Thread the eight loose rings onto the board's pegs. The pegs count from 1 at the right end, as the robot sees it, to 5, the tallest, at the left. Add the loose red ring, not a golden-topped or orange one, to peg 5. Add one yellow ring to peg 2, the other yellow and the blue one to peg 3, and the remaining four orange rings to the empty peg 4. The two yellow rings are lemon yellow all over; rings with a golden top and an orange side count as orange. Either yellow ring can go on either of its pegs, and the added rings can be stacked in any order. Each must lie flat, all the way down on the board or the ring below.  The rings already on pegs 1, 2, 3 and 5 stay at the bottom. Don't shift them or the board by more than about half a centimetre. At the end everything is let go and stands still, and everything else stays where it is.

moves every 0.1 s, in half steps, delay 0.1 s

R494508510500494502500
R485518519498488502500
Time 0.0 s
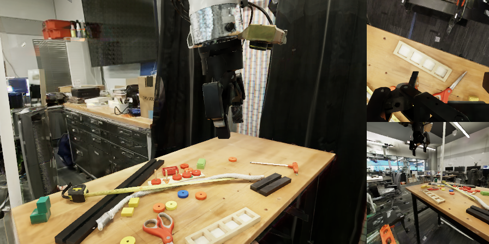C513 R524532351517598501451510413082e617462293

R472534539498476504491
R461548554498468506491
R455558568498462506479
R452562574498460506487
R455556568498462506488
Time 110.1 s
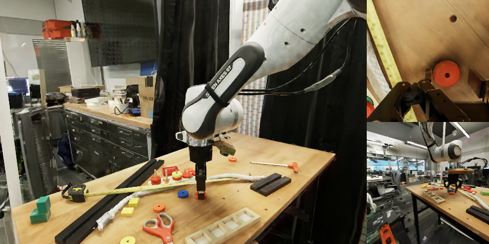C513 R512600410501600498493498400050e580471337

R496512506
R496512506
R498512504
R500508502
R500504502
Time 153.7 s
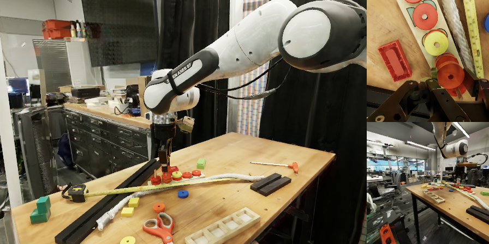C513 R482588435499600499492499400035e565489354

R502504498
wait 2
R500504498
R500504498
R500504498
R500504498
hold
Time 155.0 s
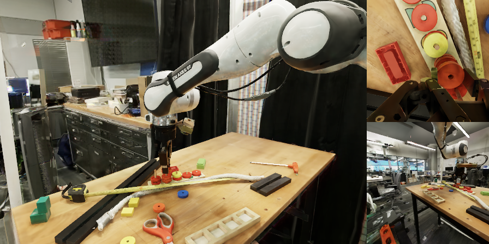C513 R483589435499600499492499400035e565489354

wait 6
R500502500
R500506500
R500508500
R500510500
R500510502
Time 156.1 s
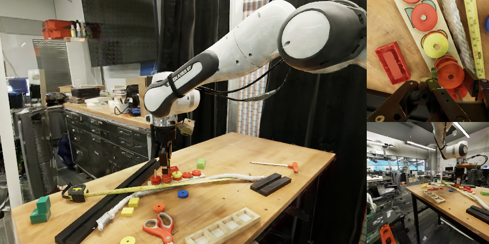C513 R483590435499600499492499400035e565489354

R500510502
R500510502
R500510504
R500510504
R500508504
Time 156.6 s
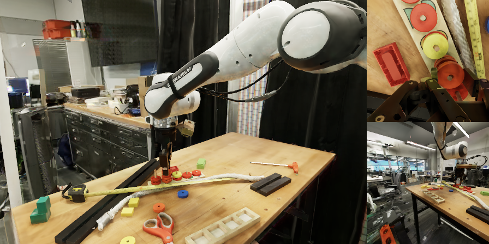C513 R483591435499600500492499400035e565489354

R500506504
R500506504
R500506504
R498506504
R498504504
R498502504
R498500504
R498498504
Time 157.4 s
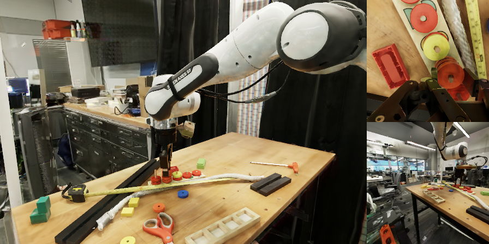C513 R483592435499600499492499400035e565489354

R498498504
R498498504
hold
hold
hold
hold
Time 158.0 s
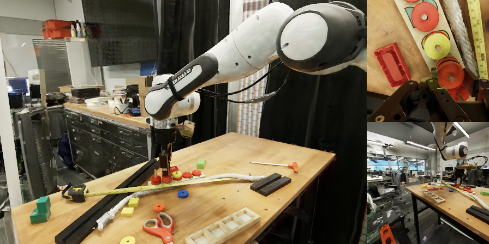C513 R483592435499600500492500400035e565490355

hold
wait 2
R500500498500500500515
R500500498500500500515
R500500498500500500515
R500498498500500500509
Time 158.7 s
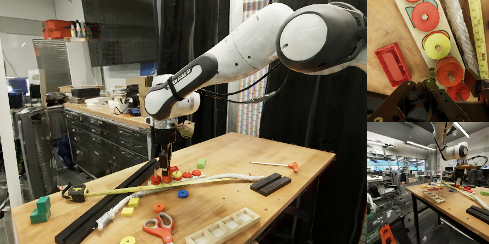C513 R483592435499600500492500400045e565490355

R500482492500504500500
R499466486500510500500
R498454470500522500500
R499444450498534498500
R500446428498546498500
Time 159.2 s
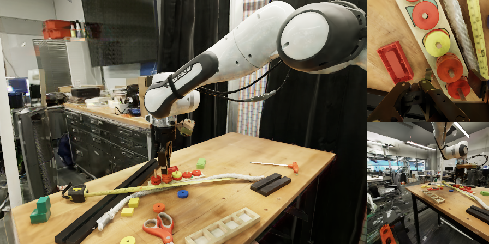C513 R482589435498600500488500401049e565489354

R501454410498554498500
R505466400498558498500
R511474398498560498500
R513484401498562498500
R513490405500562500500
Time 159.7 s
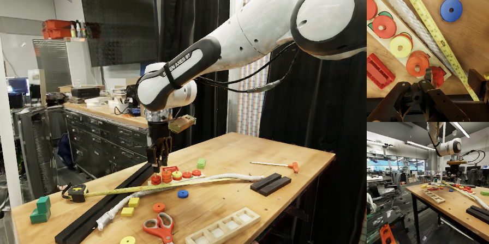C513 R479582423499600500459500409049e566483347

R513496409500562500500
R513502411502560500500
R512508413502556500500
R512512417502552502500
R512518425502544502500
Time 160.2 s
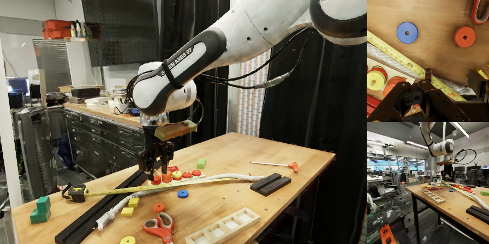C513 R478583408501600500431500427049e568478340

R513520435502536502500
R515518445500530502500
R516520459500522502500
R516518469500518502500
R513516475502514502500
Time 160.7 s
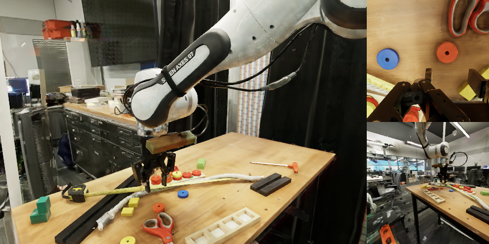C513 R477588400501600500420500440049e568476336

R513514477502512502500
R511512479502510502500
R511512481500508502500
R511514485500508502500
R509512486500508502500
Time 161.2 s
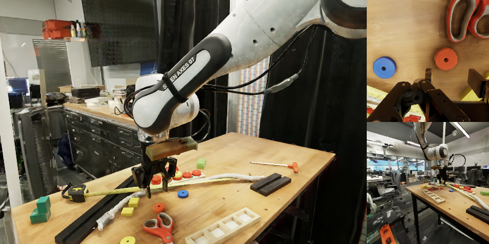C513 R478591398501600500419500442049e568476336

R507508488502508502500
R507506488502508502500
R505504488502508502500
R507504488500506502500
R507502488500506502500
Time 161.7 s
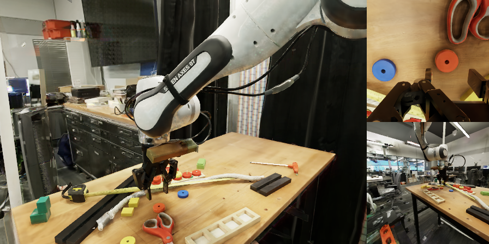C513 R478592398500600500418500443049e568476336

R506500490
R506498492
R504494494
R504494496
R502494498
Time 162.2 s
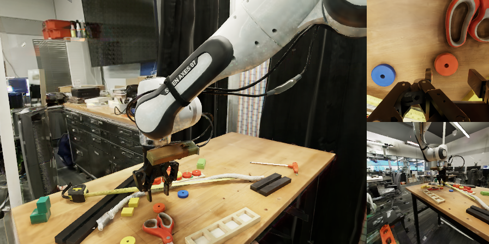C513 R479593396499600500417500445049e568475335

hold
hold
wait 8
R498516500
R498528500
R498534500
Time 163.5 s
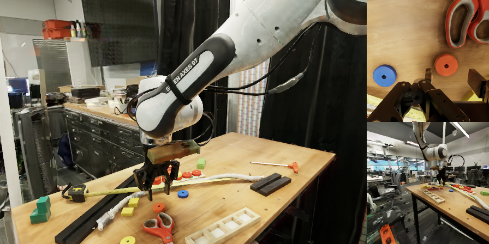C513 R479592396499600500417499445049e569475334

R496536502
R496532502
R496528502
R496522502
R496518502
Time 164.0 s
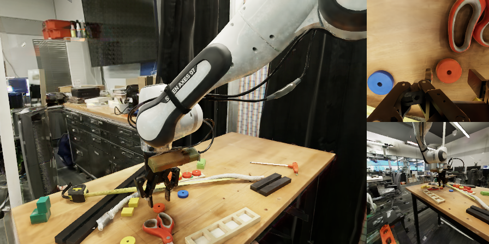C513 R480598396500600500417500445049e567476336

R496518502
R496516502
R496514502
R496512502
R498510502
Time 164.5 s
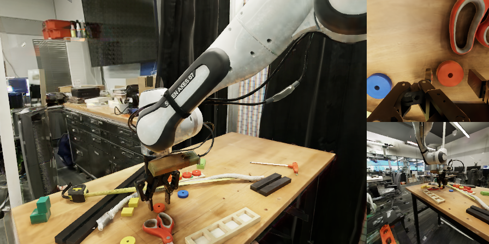C513 R479600396500600500417500445049e566477336

R498506502
R498506502
R498504502
R498504502
R498504500
hold
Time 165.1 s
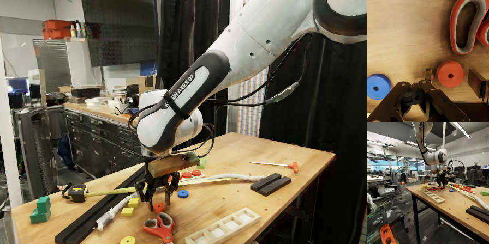C513 R479601396499600500417499445049e566477336

hold
hold
hold
R500500500500500500460
R500500500500500500460
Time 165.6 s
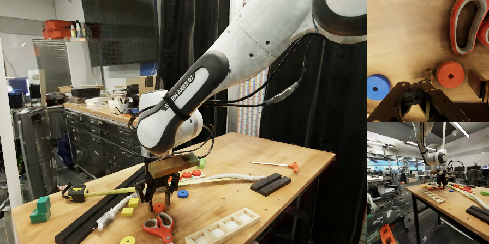C513 R479601396499600500417499445048e565477337

R500500500500500500460
R500500500500500498462
R500500500500500498465
R500500500500500498465
R500482500500500498465
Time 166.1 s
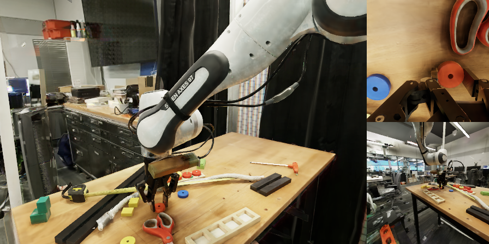C513 R479601396499600500417499445035e566477336

R500464500
R500428502500498498490
R502394502
R507386520500480498490
R512390541500464498490
R517416559500452498490
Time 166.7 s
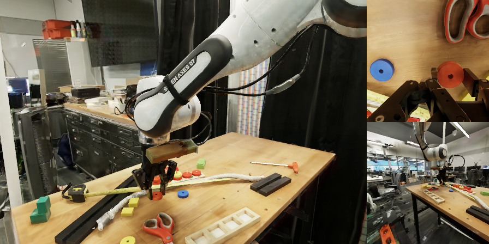C513 R478590398498600501419499441035e568475335

R520442571498448496490
R520464577498444496490
R514478577498444496490
R506488578498442496490
R502492578498442496490
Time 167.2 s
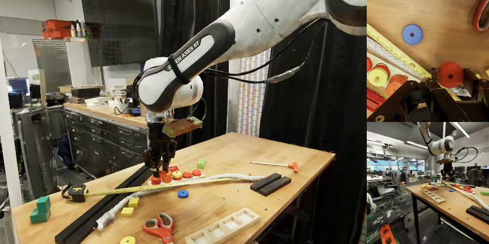C513 R481580410498600501442500418035e571475338

R502496580498444496490
R502498580498446496490
R502502578498450496490
R502504576498452496490
R502508570498460498490
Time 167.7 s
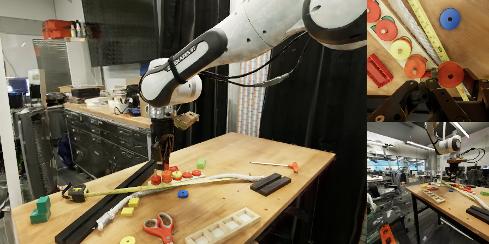C513 R482580423498600501472500404035e569480345

R501510562500466498490
R501510550500474498490
R500512536500482496490
R501512526498486496490
R501512522498490496490
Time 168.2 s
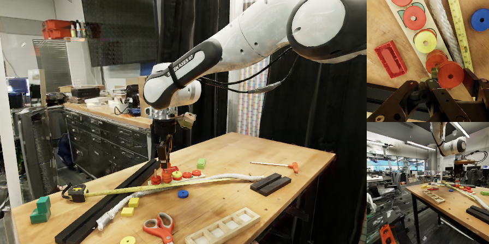C513 R482583432498600501488500401035e567485350

R501510520498492496490
R503506518500494498490
R503508514
R503508512
R501508510
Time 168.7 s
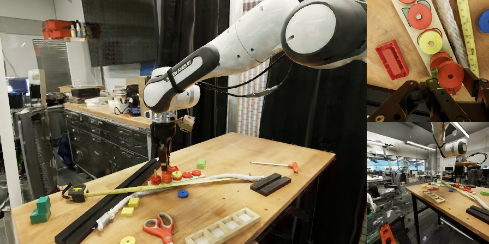C513 R482586433498600500491500400035e566487352

R501504512
R499500512
R499496512
R499496514
R499494514
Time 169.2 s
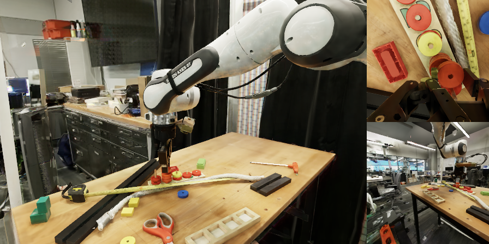C513 R483587433499600499491499400035e565488353

R499496512
R500498508
R498500504
hold
hold
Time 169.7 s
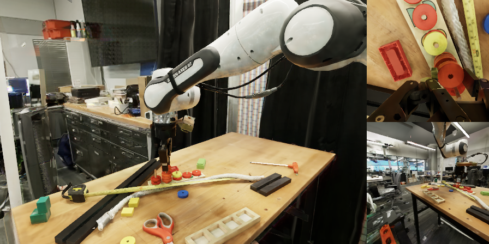C513 R483587435499600500492500400035e566488353

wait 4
R502504500
R502508500
R502508500
R502508500
R502506500
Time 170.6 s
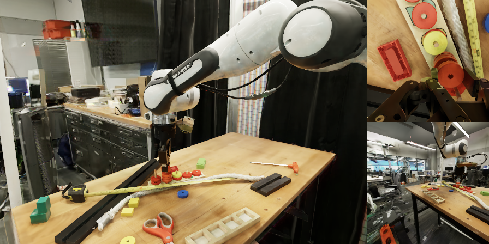C513 R482588435499600500493500400035e566488354

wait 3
R502502502
R500504502
R502504502
R502504500
R502504500
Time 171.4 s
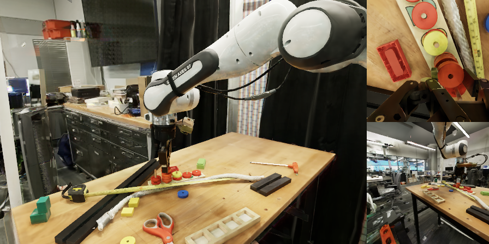C513 R482588435499600500493500400035e565489354

hold
hold
R502502500
R502502498
R502502498
R502502498
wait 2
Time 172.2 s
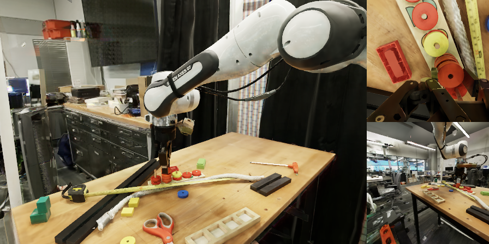C513 R482589435499600500493500400035e565489354

hold
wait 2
R500500500500500498515
R500500500500500498515
R500500500500500498515
R500498498500500500510
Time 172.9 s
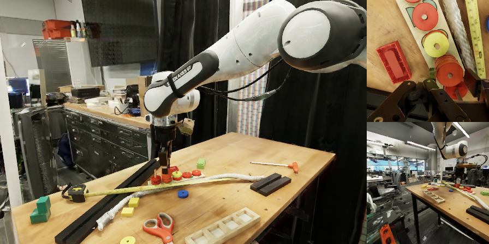C513 R482589435499600500493500400044e565489354

R502486496498504500500
R502472494498508500500
R509466486498518500500
R513462477498528498500
R522466463498540498500
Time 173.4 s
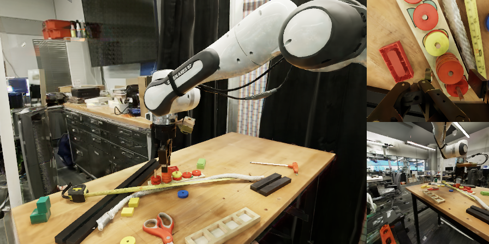C513 R483587436499600501489501401050e566488353

R528472453496548498500
R533478446496554500500
R535484446496556502500
R535488446496558502500
R533492446496558504500
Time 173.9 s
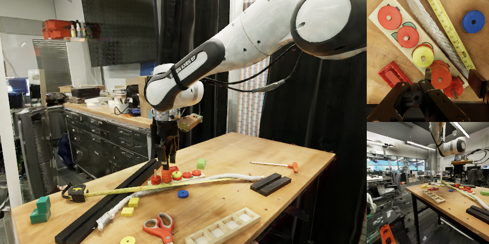C513 R487583430501600502461502408050e568482348

R533496444498558504500
R531498443498558504500
R531502443498556504500
R529504445498552504500
R529508447498548504500
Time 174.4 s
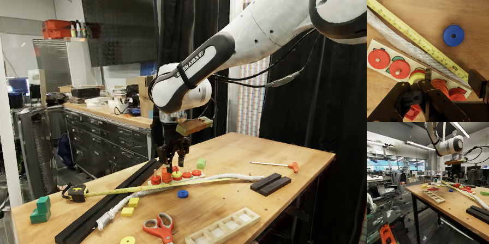C513 R492584423502600501433502426050e571477342

R527512449498544504500
R522522455498536506500
R518530459498530506500
R516530467498522504500
R509528474498516504500
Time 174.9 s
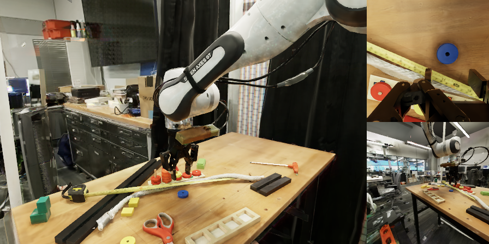C513 R497588417501600502419502442050e574474339

R503524482498510504500
R499520486498508504500
R497518490498506504500
R494514492498506504500
R494516492496506504500
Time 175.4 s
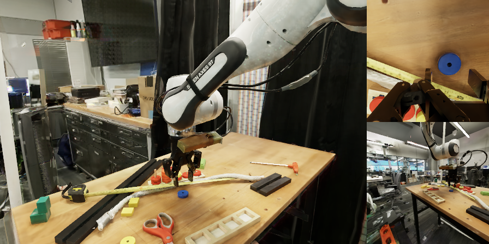C513 R498592415501600502417502445050e574474338

R492520494496506504500
R492518494498504504500
R490516496
R490512496
R490508496
